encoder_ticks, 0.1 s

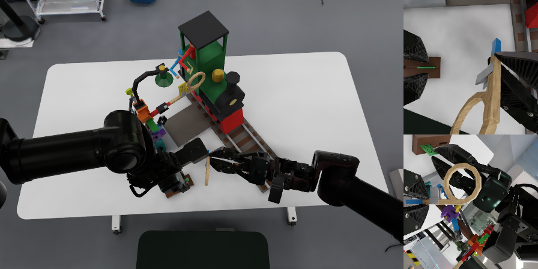R joints -43 -50 82 -77 0 -50 -3, 395 -28 129, 26 96 -10, 72 -12 69, 8. L joints -79 38 -97 -112 99 62 29, 345 55 52, 12 -22 -97, -89 -46 0, 18. Camera 161 -12 856, 39 1 -92, 0 -100 -1
1560,1476,2984,1176,2048,1485,2019,8,1154,2482,948,779,3176,2753,2378,18

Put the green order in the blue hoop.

1560,1476,2984,1176,2048,1485,2019,0,1158,2478,944,784,3167,2749,2374,18
